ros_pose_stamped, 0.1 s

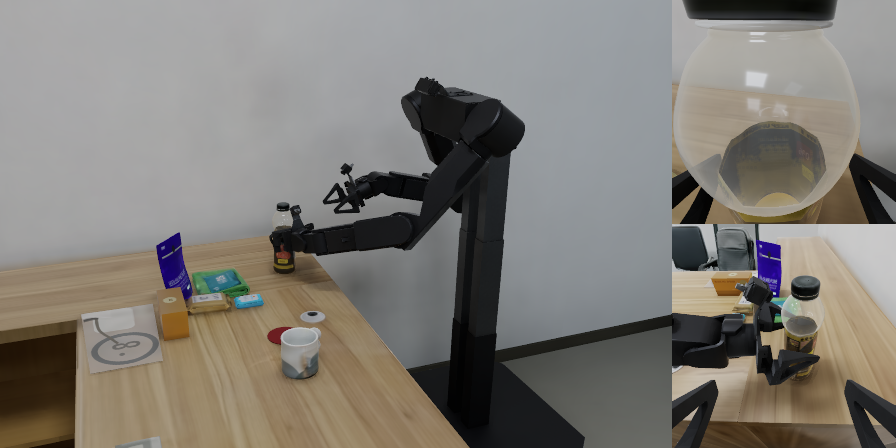R 309 -221 216, 93 3 -36, 2 -100 -1, 99. L 456 -254 121, 22 -96 -19, -97 -23 1, 99. Camera 970 1697 895, -31 -89 -34, -94 33 0
right_pose: {position: {x: 0.3091, y: -0.2214, z: 0.2165}, orientation: {x: -0.826, y: -0.006, z: -0.563, w: 0.012}}
right_gripper: {position: 0.0992}
left_pose: {position: {x: 0.4556, y: -0.2543, z: 0.1214}, orientation: {x: 0.605, y: -0.477, z: 0.499, w: 0.398}}
left_gripper: {position: 0.0993}

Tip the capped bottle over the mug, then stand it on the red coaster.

left_pose: {position: {x: 0.4587, y: -0.2502, z: 0.1208}, orientation: {x: 0.609, y: -0.474, z: 0.501, w: 0.393}}
left_gripper: {position: 0.0992}
